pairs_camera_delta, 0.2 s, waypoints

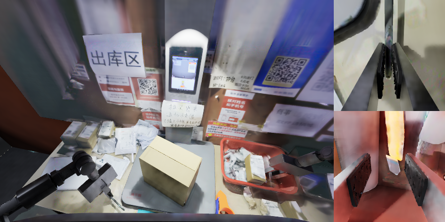R 589 349 905, -26 56 79, 94 34 7, 39. L -304 451 846, 20 81 55, -60 55 -58, 8. Base. Camera 924, 0 -73 -68

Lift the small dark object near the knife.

R: position x=+4 y=-14 z=-41 rotation rx=-0.1 ry=+0.4 rz=+0.2 grip=-2 | L: position x=+28 y=-18 z=-4 rotation rx=-0.2 ry=-0.4 rz=-0.1 grip=-8 | base forward=+0 left=+0 turn_left=+0.0
